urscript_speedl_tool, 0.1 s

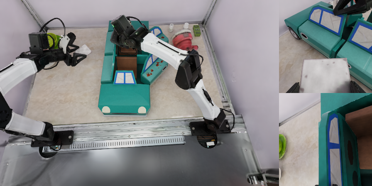R -124 636 615, -45 63 63, 81 59 -1, 14. L -301 632 522, 67 49 56, 64 -1 -77, 69. Camera 829, 0 91 42, 100 0 0

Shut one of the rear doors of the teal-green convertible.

speedl(in_tool([0.038, -0.011, 0.015, 0.01, 0.04, -0.02]), a=5) # right
rq_move(184) # right
speedl(in_tool([-0.017, 0.187, -0.036, -0.30, 0.02, 0.31]), a=5) # left
rq_move(103) # left
